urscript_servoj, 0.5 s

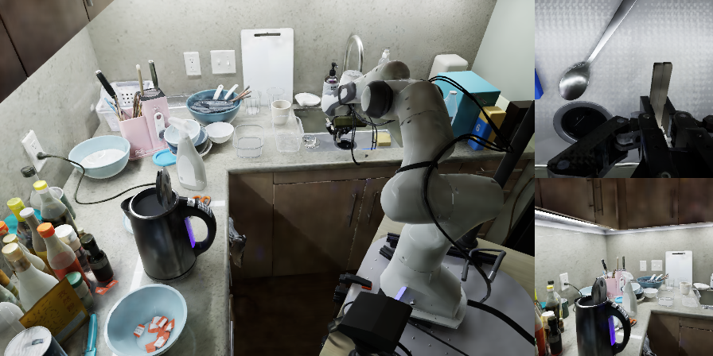R joints -60 60 6 -69 -5 140 2, 449 -665 128, 12 -15 -98, 82 57 2, 13. Camera 51 690 984, 39 -68 -62, -87 -49 0
servoj([-1.0494, 1.0549, 0.1040, -1.2070, -0.0789, 2.4504, 0.0346])
rq_move(217)

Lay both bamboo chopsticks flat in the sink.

servoj([-1.0309, 1.3010, 0.0895, -0.9716, -0.0898, 2.4918, 0.0274])
rq_move(255)
